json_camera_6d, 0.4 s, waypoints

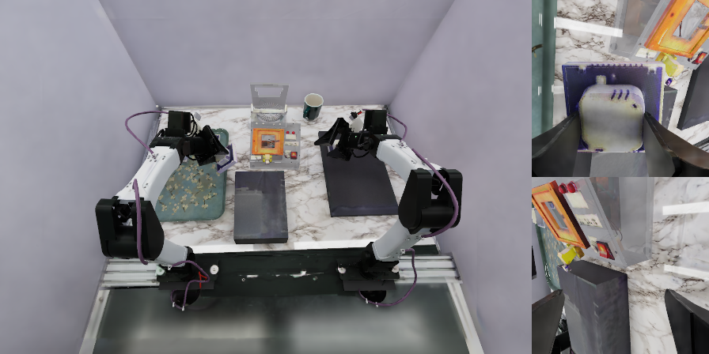R 220 -112 868, -63 -18 75, 66 39 65, 88. L -165 -83 827, 41 -14 90, 79 -44 -43, 51. Camera 851, 0 -49 -87
{"right": {"position": [0.220, -0.112, 0.868], "rotation": [0.408, -0.904, 0.130, 0.657, 0.389, 0.646], "gripper": 0.088}, "left": {"position": [-0.165, -0.083, 0.827], "rotation": [-0.462, -0.884, 0.067, 0.788, -0.444, -0.427], "gripper": 0.051}}

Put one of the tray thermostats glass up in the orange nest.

{"right": {"position": [0.155, -0.096, 0.795], "rotation": [0.538, -0.755, 0.376, 0.110, 0.504, 0.856], "gripper": 0.088}, "left": {"position": [-0.097, -0.105, 0.747], "rotation": [-0.599, -0.756, 0.266, 0.322, -0.531, -0.784], "gripper": 0.032}}
